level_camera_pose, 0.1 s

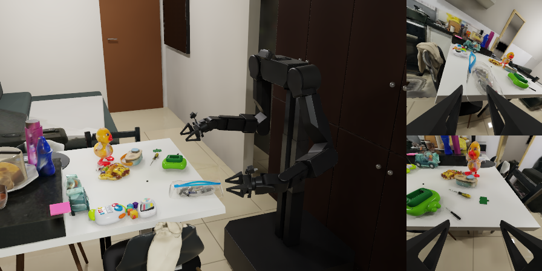R -101 738 2010, -87 37 -31, -34 -1 94, 99. L 106 756 1465, -100 3 -4, -5 -38 92, 45. Camera 820, 0 34 94, 100 0 0
R475684753413537469466499594099 L526689616400503496495462592045

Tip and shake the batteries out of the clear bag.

L526689615400503495494462592045
